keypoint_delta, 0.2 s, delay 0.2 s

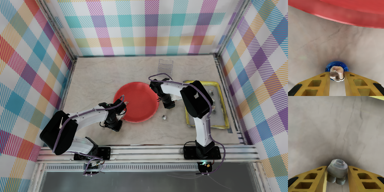R 156 931 481, 39 92 9, 25 0 -97, 23. L -193 926 319, 0 100 0, 91 0 -42, 17. Camera 946, -2 86 50, 100 2 0

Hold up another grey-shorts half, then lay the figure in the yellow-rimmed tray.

R501449489482506490477507538 L501503500480500502511500488
